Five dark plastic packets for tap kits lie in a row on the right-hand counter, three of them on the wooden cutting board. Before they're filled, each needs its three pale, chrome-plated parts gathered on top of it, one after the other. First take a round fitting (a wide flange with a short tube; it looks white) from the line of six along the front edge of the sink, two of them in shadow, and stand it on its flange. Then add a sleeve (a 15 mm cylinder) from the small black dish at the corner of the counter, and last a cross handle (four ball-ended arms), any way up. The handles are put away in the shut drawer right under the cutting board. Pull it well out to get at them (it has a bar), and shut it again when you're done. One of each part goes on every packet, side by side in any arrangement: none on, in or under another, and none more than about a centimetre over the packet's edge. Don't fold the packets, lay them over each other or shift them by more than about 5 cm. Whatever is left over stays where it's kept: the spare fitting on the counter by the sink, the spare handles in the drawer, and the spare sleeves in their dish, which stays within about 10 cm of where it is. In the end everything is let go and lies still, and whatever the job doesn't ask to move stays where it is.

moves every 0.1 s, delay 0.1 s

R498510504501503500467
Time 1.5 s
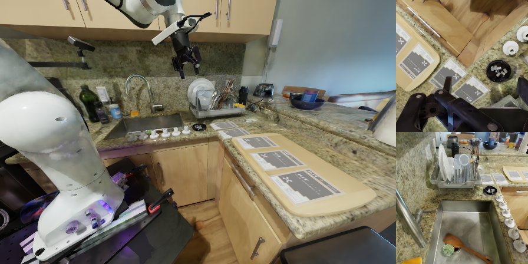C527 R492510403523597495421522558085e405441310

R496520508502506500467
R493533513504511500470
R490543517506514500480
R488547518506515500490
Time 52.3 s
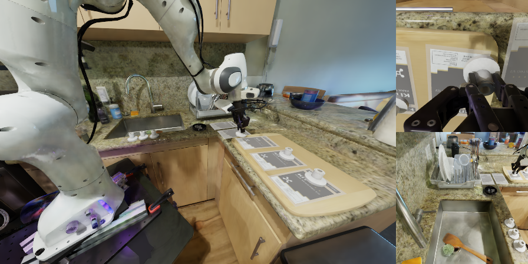C527 R559574390523597504478502598026e455456335

R549497500501498503490
R549497500501498503490
R549497500501498502490
R546498501502498502490
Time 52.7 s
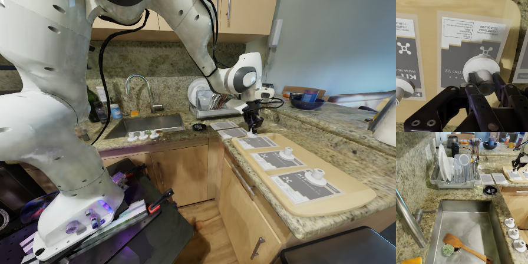C527 R573574387523597503479502598026e462462336

R541498502502498503490
R535498503502498503490
R524497505502498503490
R516501507502498503490
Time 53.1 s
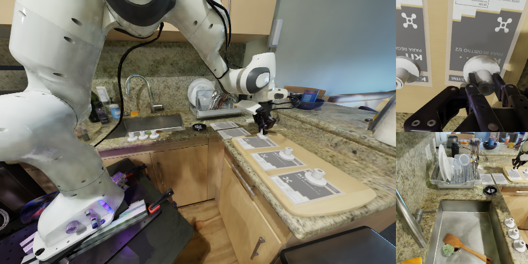C527 R585575385523597502479503598026e469468336

R510504507502498503490
R507506507502497503490
R505506506502498502490
R504503506502498502490
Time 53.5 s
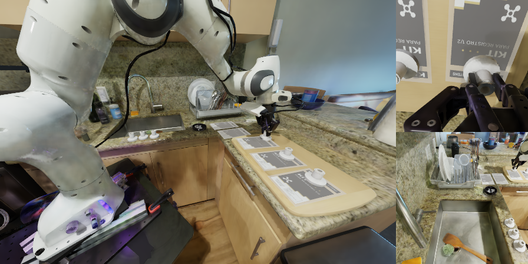C527 R589577385523597502479503598026e472472337

R503502506502498502490
R502502506503498502490
R501503506503498502490
R501502506503498501490
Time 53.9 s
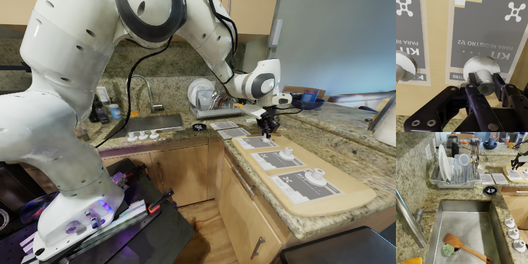C527 R589580385522598502479503598026e474474337

R501499506503498501490
R501496507503498501490
R501495507503498501490
R501495507503498501490
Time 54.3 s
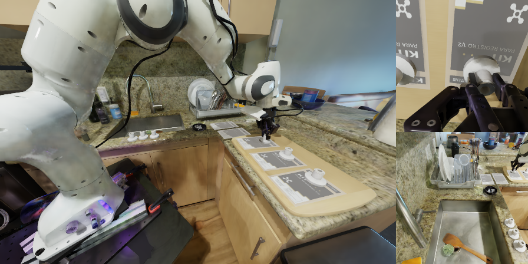C527 R589582384522598502479503598026e474475337

R501495507503498501490
R501495506
R500497504
R499498503
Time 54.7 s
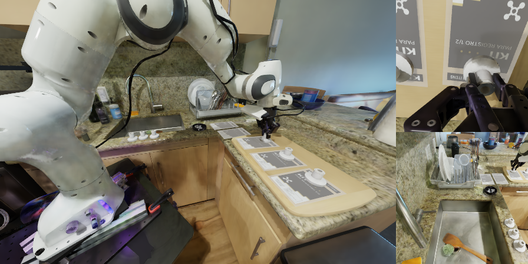C527 R590581386521598504477501597026e474475337

R498500502
R498501501
hold
hold
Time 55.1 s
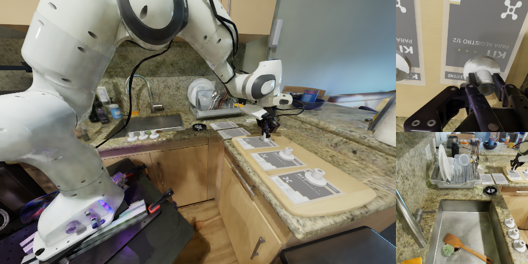C527 R590580386521598505477500597026e474475337

hold
hold
hold
hold
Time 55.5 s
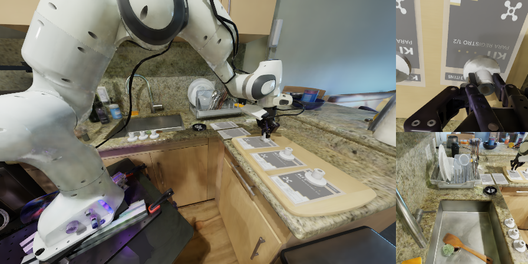C527 R589581386521598505477500597026e475475337

R500501500
R500503500
R500503500499500500526
R500503500500500500526
R500502500500500499526
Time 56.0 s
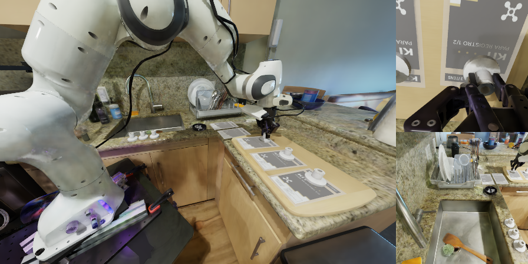C527 R589581386520598505477500597030e475475337

R501501500500500499518
R501500500500500499508
hold
hold
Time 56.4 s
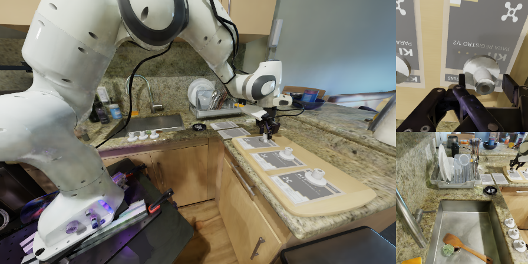C527 R589581386520598505477500597051e475475337

hold
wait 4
R500491499
R499482499
R494465500
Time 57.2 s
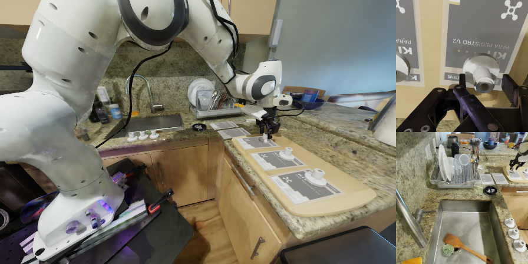C527 R590581386521598505477500597051e475475337

R489450500
R472456502
R456469503
R443484503498500503500
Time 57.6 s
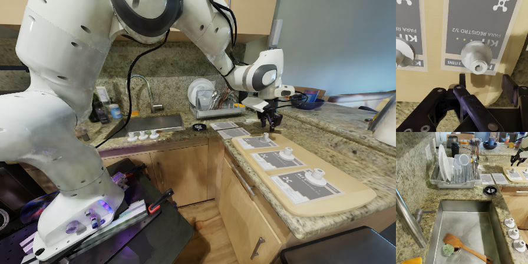C527 R591572387523597506477500597051e472472337

R436495502498501503500
R435498502499502502500
R437497501
R437496500
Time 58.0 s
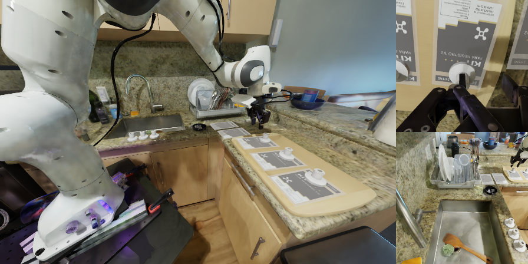C527 R578569390521598506474500597051e465464336

R437495500
R439495499
R439495499
R439495499
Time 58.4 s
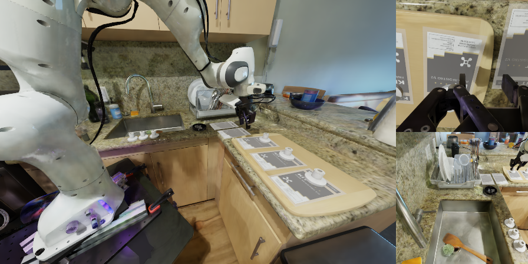C527 R561570393520598506475499597051e455456335

R441495499
R441495499
R442495499
R443495499
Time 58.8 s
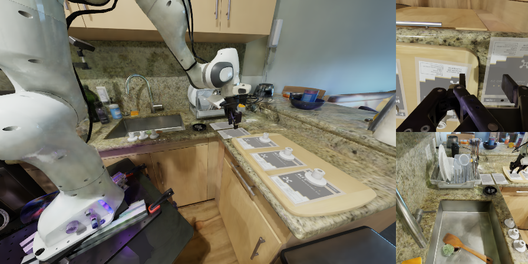C527 R546570395520598506475499597051e447451334

R443495500
R443495500
R445495500
R445495500
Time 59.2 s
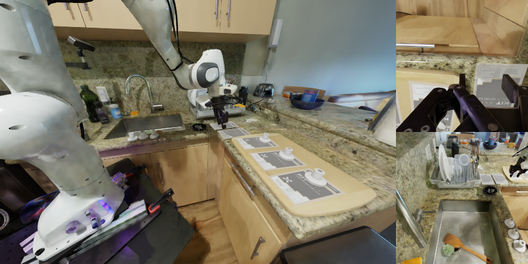C527 R531570398520598506475499597051e438447332

R445495500
R447495500
R446494500
R447494500499502498500
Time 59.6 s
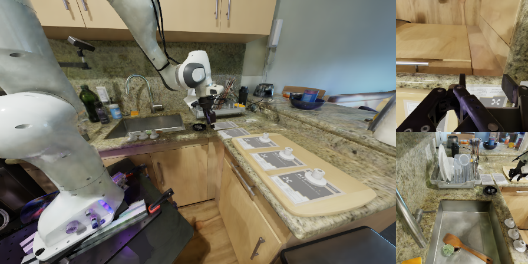C527 R516571400519598506475499597051e430444330

R448494500500502498500
R448495500500502498500
R448495500500503498500
R448495500500503498500
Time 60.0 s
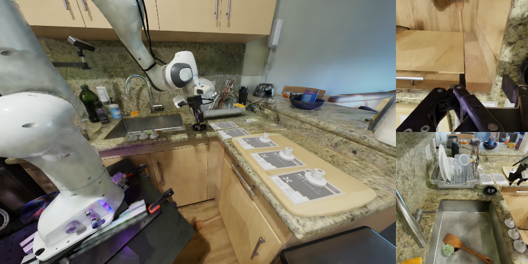C527 R502571402519598505474500597051e423443328

R448495501500503498500
R448495501500502498500
R449495501
R449496501501503499500
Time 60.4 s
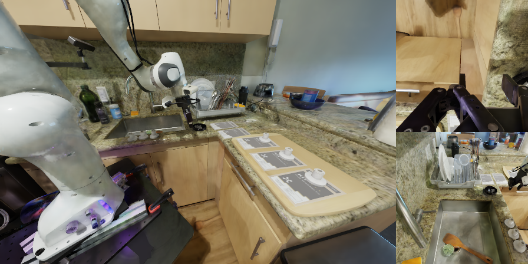C527 R489571404520598505474501597051e416442325

R448496501501503499500
R449496501501503499500
R448496501501503499500
R448496501500504500500
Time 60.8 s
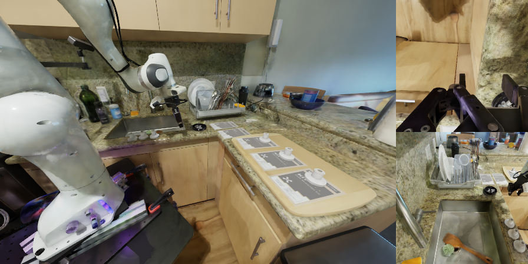C527 R475572406521598505474501596051e410441322

R449496501500504500500
R449496500500504500500
R449496500500504500500
R449496499499503500500
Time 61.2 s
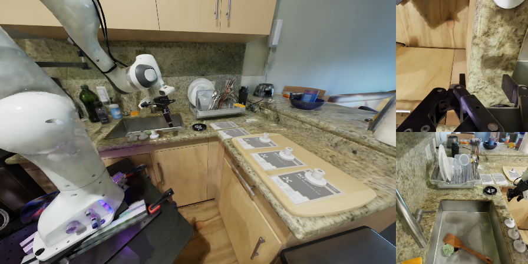C527 R458572409520598506474499597051e404441319

R451495499499503499500
R456495498499503499500
R464495497499504499500
R470496496499504500500
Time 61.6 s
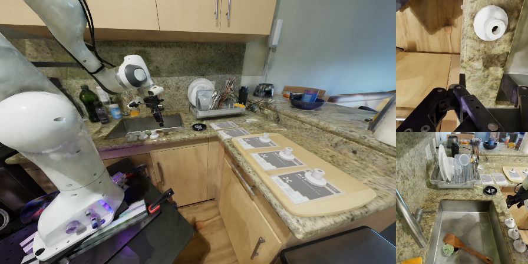C527 R445572411521598506473500596051e399442317

R475496496499504500500
R479497496499504500500
R481497496499503500500
R484497496499503500500
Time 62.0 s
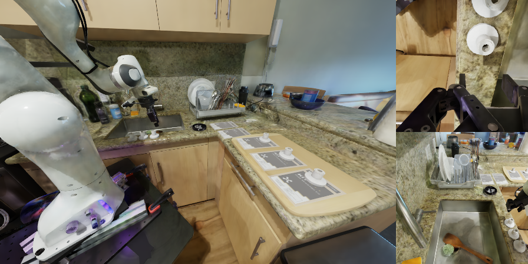C527 R438572412521598506474500597051e398442315

R485496496499503500500
R486496495499504500500
R485496496499504500500
R485496496499503500500
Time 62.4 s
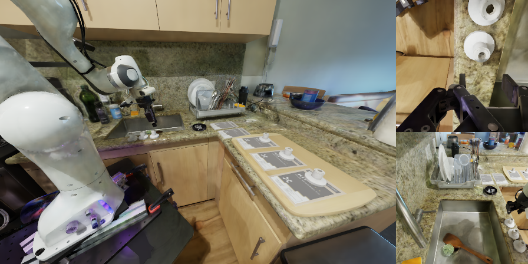C527 R435572413521598506474500597051e397442315

R488496496499503500500
R491495495499503500500
R494495495499503500500
R495495495499503500500
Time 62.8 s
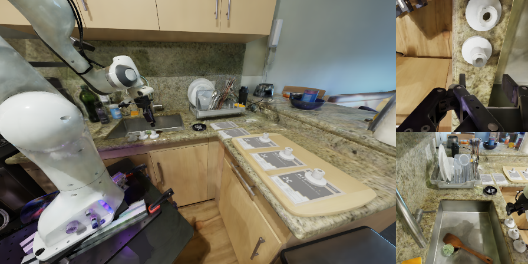C527 R433573413521598506474500597051e397442315

R495496495499503500500
R495496495499503500500
R496496496
R497496498
R499498499
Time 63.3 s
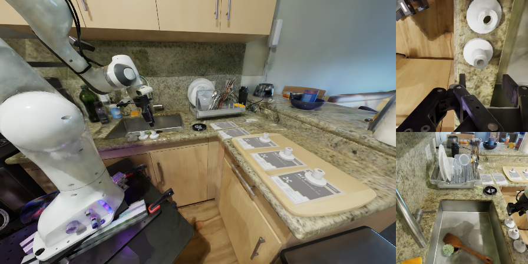C527 R432572412521598505476500597051e396442313

hold
hold
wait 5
R498512499
R497521499
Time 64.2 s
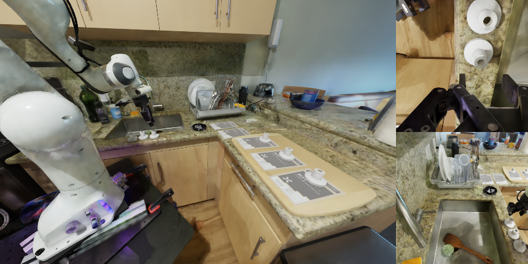C527 R432571411521598505477501597051e395443313

R497521500
R499523503
R502522504
R504522505
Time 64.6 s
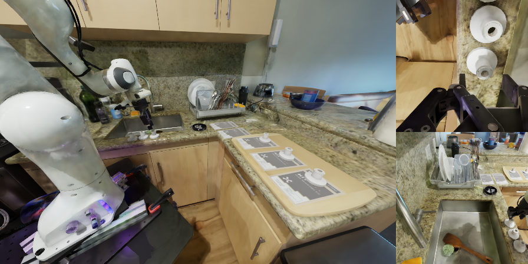C527 R430576410521598503477501597051e397442316

R504520505
R503517506
R503514506
R502513506
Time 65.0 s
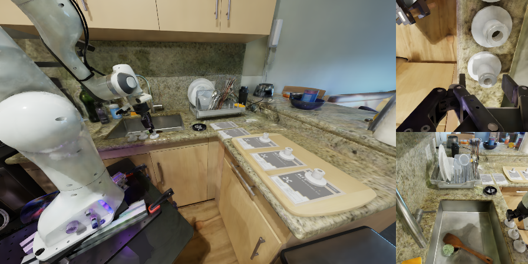C527 R430581410521598503477502597051e399442320

R503512506
R502512506
R502510506
R502508506
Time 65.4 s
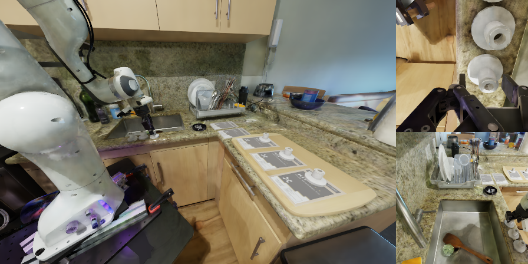C527 R430584410521598503477502597051e401442323

R502505506
R502503506
R502502506
R502501506502499500460
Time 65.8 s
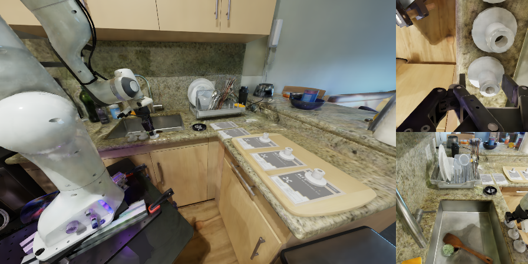C527 R430585410521598503477502597051e402442325

R502502505502499500460
R502501503501500500460
R501501502500500500462
R500500500500500500472
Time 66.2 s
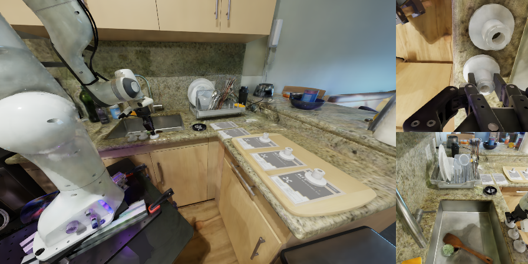C527 R431586411521598505477500597027e403442325

R500500500500500500473
R500500500500500500474
R500500500500500500474
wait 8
R500490500
R500480500
R508465501
R516452501
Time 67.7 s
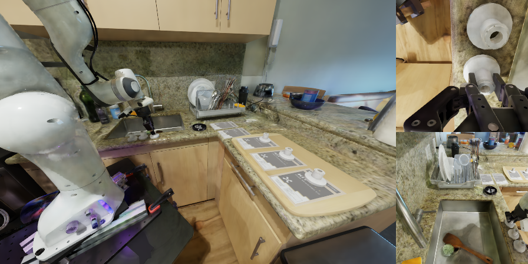C527 R431585412521598505478500597026e402442324

R529457501
R538468500
R541481499
R544490498498498502490
